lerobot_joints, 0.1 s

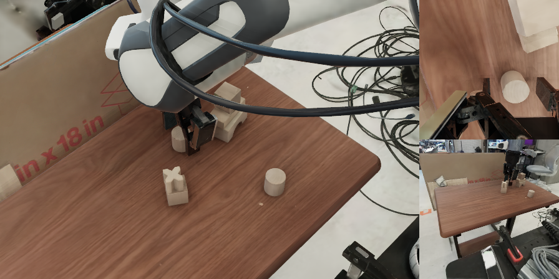R joints -14 43 9 -100 -10 142 -82, 660 -69 22, 0 0 -100, -99 13 0, 58. Camera 187 302 751, 47 -42 -78, -67 -74 0
{"j1.pos": -14.4, "j2.pos": 42.7, "j3.pos": 8.9, "j4.pos": -99.7, "j5.pos": -10.4, "j6.pos": 142.1, "j7.pos": -82.2, "grip.pos": 66}

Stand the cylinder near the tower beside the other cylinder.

{"j1.pos": -14.1, "j2.pos": 42.7, "j3.pos": 8.7, "j4.pos": -99.7, "j5.pos": -10.4, "j6.pos": 142.2, "j7.pos": -82.1, "grip.pos": 66}
